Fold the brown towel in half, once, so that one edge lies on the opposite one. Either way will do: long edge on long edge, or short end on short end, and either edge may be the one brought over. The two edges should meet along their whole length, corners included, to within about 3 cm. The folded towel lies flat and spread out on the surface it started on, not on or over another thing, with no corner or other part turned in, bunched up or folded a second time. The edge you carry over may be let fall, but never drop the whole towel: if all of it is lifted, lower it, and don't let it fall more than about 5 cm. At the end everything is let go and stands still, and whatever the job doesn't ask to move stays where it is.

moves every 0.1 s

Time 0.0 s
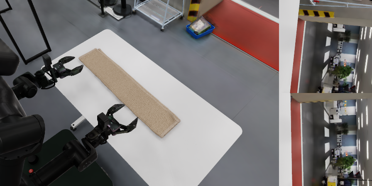C556 R488754393573509568568501427096e381728289 L409760482575509565566488426096e303732378

R508504497497500503494
R517507494495500506494
R531508490492500509484e535503485
R539512488490500512487e550503484
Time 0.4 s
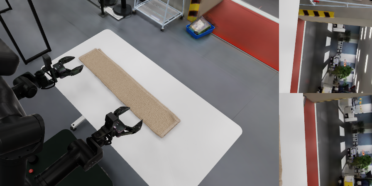C556 R495760390570525567568504427087e388729288 L409760482575509565566488426096e303732378

R544513487488499511479
R546515487488500512484
R548519486488500513481e560501506
R549521486488500513487e565497509
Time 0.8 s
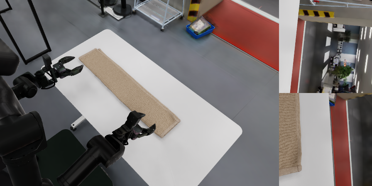C556 R511771385562550561568505427065e409730288 L409760482575509565566488426096e303732378

R550525485487500512485
R548525488488500512490
R539520490491500510489
R531515494494500508493
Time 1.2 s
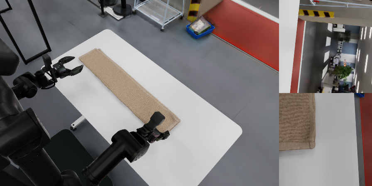C556 R527781379552568551567504426051e430727294 L409760482575509565566488426096e303732378

R515509498497500504500
R506502501
R500500502
hold
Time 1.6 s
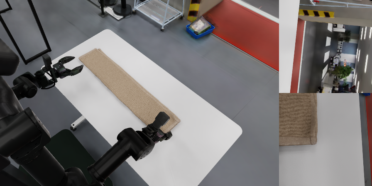C556 R529783379550570550567505426049e434726297 L409760482575509565566488426096e303732378

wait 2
R506509505
R511519509
R511525513
R511524514
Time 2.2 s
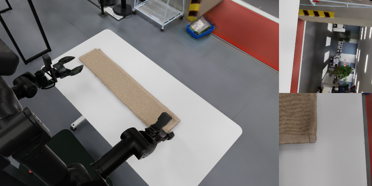C556 R533790382551570550567504426049e436725301 L409760482575509565566488426096e303732378

R509518511
R506513508
R503506504500500501460
R500502503500500501460
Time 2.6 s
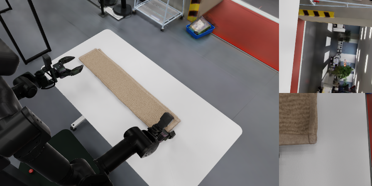C556 R536794385551570550567504426031e439725305 L409760482575509565566488426096e303732378

R500500501500500500460
R498501500500500500478
R498502500500500501492
R498502500500500501492
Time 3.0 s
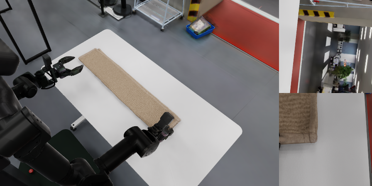C556 R536794385551570550567504426009e439725305 L409760482575509565566488426096e303732378

R499501500500500500492
hold
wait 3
R502485498
R503470496
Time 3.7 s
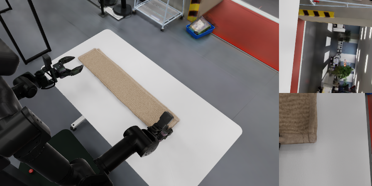C556 R535792385549571550567505426009e439724304 L409760482575509565566488426096e303732378

R510447493
R512435490499500498492
R515427490499500497492
R515425492500501497492
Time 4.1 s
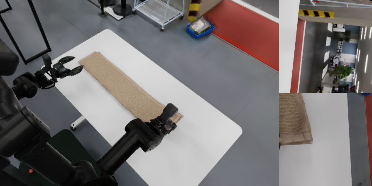C556 R537769382549572549568504426008e444721302 L409760482575509565566488426096e303732378

R515425492500501497492
R514424492500500497492
R515423491500500497492
R515423491501501497492
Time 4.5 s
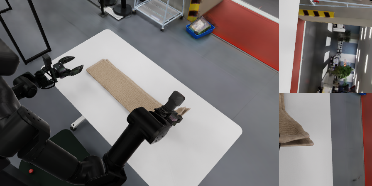C556 R540742379550572548568502427008e453713303 L409760482575509565566488426096e303732378

R515423492501501497492
R517424489500501497492
R517426484498502497492e535439476
R516427485498502497492e530439481
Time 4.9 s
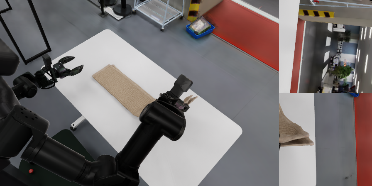C556 R543715376551571548568501427008e466695297 L409760482575509565566488426096e303732378

R515443487499502498492
R512456491
R505476497e506480496
R504489497
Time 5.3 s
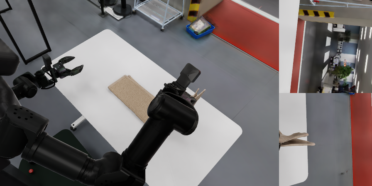C556 R546701374552571548567500426008e471683295 L409760482575509565566488426096e303732378

R502499498
R501499499
R501498499
R501498499
R501499499
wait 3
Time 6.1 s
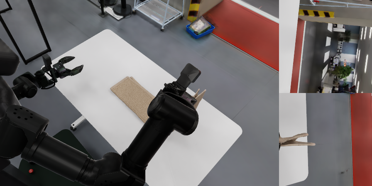C556 R546701373552571547567500426008e471682295 L409760482575509565566488426096e303732378

R491496510
R482493521501500501492
R467493539503499502492e502498505
R460494547503499503492e502496502
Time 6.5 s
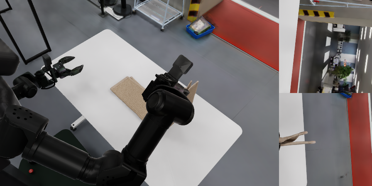C556 R537697384551570549566504425008e472683298 L409760482575509565566488426096e303732378

R454500549502499503492
R453502551502499503492
R449508555503498503492
R449511556503498503492e499511521
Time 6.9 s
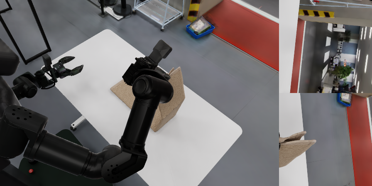C556 R520698404549570552566510425008e471686305 L409760482575509565566488426096e303732378

R449517554503498503492e498511520
R451521551502498502492
R451527551503498503492
R451532550503498504492
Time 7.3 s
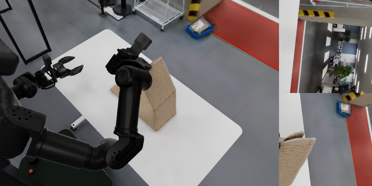C556 R502706424546569556566516426008e469693315 L409760482575509565566488426096e303732378

R454538547503499504492e487522524
R455541545503499504492e486521522
R457547541502498504492
R457551540503498504492
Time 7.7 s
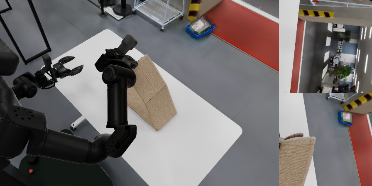C556 R486722441543568559565522427008e463702324 L409760482575509565566488426096e303732378

R461556536503499504492
R462560533502499505492
R466563529502499505492
R469565527502499504492
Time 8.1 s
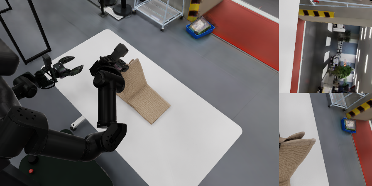C556 R474743455540566563564529429008e453712330 L409760482575509565566488426096e303732378

R473569522502499504492
R474570519501499504492
R480576512499500503492
R481574512
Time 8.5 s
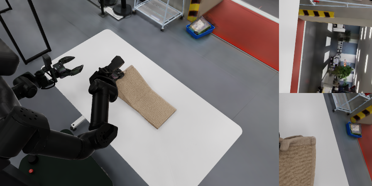C556 R467769463537566566564533431008e443719334 L409760482575509565566488426096e303732378

R486565507
R489555504
R494538502
R495527501
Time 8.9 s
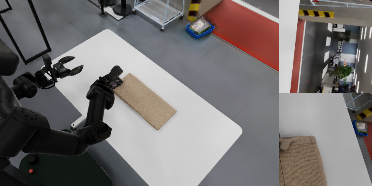C556 R464788465537567565563533430008e437721339 L409760482575509565566488426096e303732378

R497513501
R497505501
R497501501
R497500501
